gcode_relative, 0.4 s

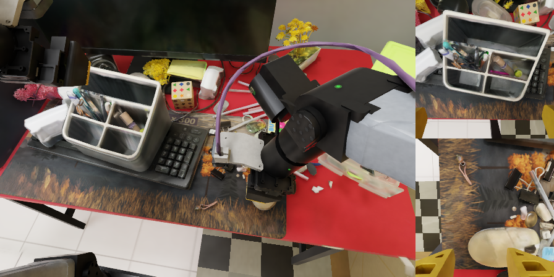R 219 -22 116, -2 35 -94, 100 1 -1, 38. L 273 300 296, 45 2 -89, 2 -100 -1, 93. Camera 42 4 542, 51 14 -85, 16 -99 -7

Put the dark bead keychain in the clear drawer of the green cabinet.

T1 G91 G1 X-6.1 Y35.5 Z-21.4 A-0.2 B0.2 C11.5 S29.1
